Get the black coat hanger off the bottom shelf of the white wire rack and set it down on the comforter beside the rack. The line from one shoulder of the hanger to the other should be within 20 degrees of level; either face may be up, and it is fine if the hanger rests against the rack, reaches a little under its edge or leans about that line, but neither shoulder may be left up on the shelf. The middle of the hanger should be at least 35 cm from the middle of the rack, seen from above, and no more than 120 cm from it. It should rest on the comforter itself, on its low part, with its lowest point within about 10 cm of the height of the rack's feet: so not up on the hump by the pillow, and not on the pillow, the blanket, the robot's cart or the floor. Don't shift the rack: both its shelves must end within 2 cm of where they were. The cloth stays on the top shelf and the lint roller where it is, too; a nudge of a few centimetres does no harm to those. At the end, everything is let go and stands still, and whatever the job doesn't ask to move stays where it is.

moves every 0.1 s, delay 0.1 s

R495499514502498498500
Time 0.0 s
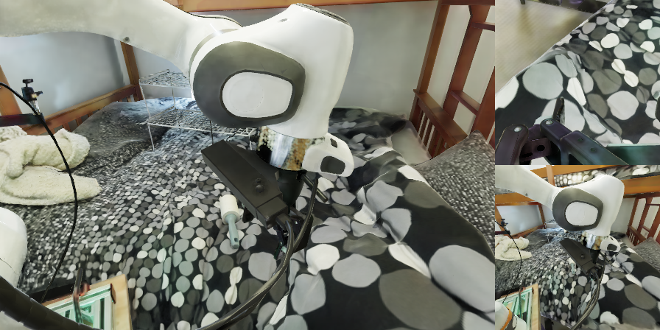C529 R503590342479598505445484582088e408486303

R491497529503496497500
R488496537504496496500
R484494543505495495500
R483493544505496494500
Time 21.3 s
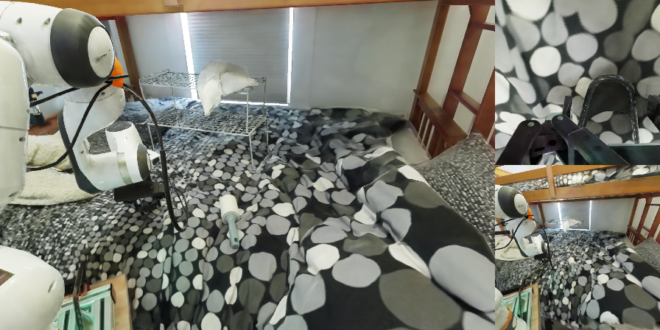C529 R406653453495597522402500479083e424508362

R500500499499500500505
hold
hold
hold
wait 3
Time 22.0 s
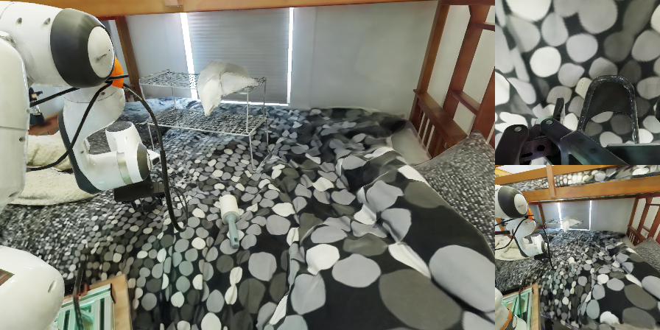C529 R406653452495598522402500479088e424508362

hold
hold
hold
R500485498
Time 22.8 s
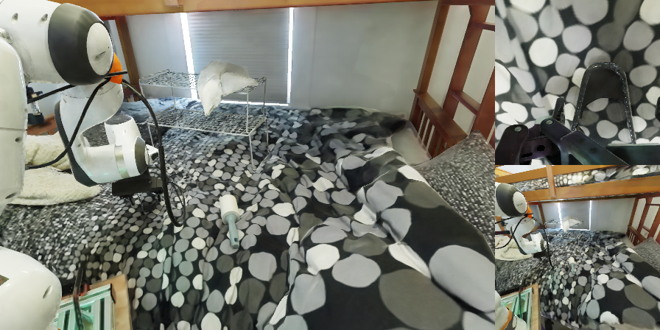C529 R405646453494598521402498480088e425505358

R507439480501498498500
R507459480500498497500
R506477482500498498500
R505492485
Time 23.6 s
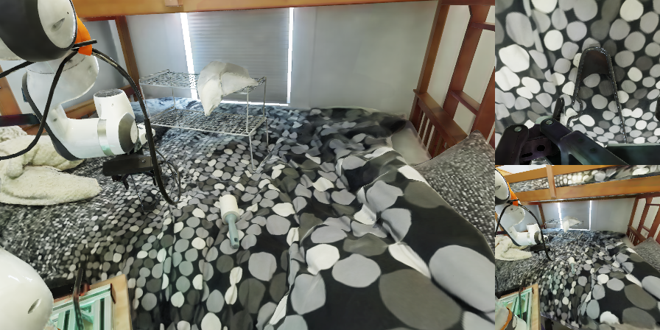C529 R406630450495598520402499480088e422496345

R502497497
R500497498
R500498500
hold
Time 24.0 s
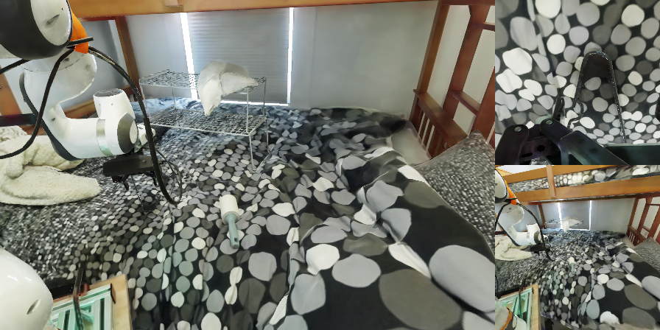C529 R407629448495598521402500479088e422495344

hold
R500501502
hold
hold
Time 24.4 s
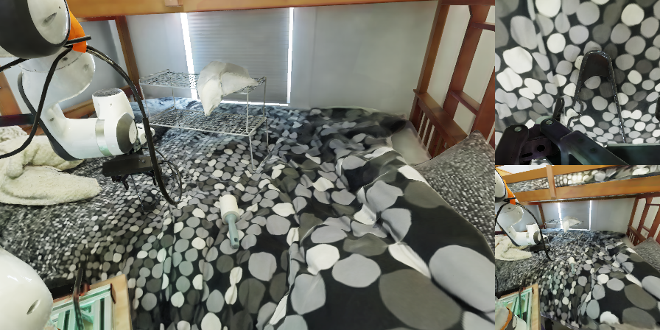C529 R407629448495598521402500479088e421495343

hold
hold
hold
hold
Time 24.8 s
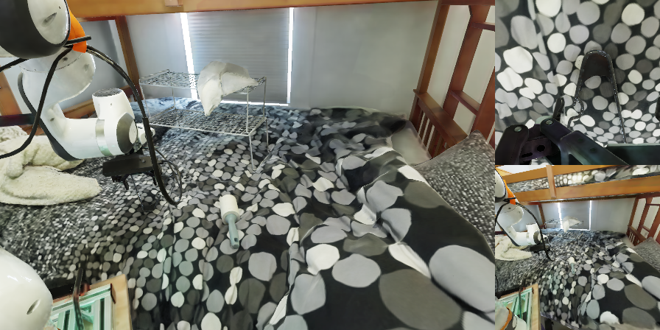C529 R407629448495598521402500479088e421495343

hold
hold
hold
hold
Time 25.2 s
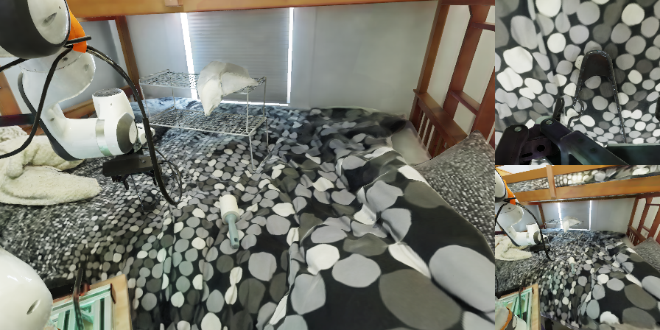C529 R407629448495598521402500479088e421495344

hold
hold
hold
hold
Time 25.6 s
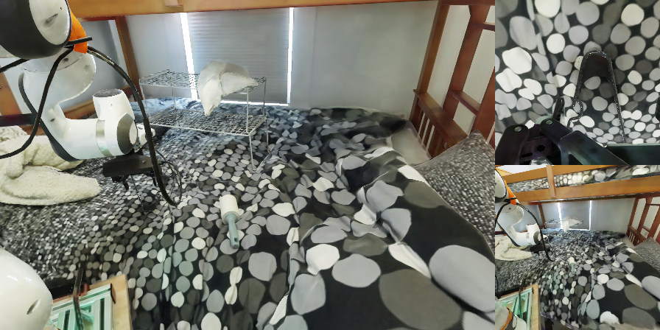C529 R406629448495598521402499479088e422495344

done
